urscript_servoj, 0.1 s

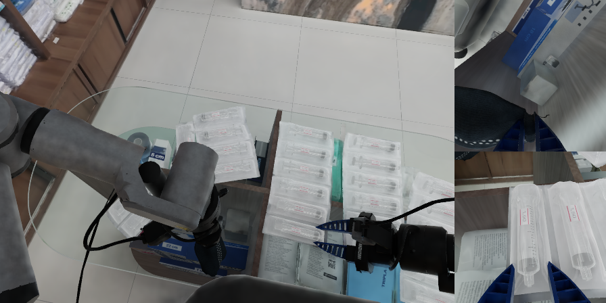R joints -3 -64 12 -107 68 -64 8, 280 -172 12, 7 81 -58, 100 -9 0, 29. L joints -97 57 -95 -128 -95 -65 50, 256 97 17, 0 -2 -100, 80 60 -1, 9. Camera 130 20 730, 41 7 -91, 18 -98 0
servoj([-0.0470, -1.1127, 0.2030, -1.8652, 1.1790, -1.1118, 0.1341]) # right
rq_move(182) # right
servoj([-1.7010, 0.9975, -1.6568, -2.2374, -1.6512, -1.1346, 0.8789]) # left
rq_move(232) # left

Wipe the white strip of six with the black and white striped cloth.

rq_move(255) # right
servoj([-1.7225, 0.8983, -1.6277, -2.1852, -1.6303, -1.1304, 0.9762]) # left
rq_move(255) # left
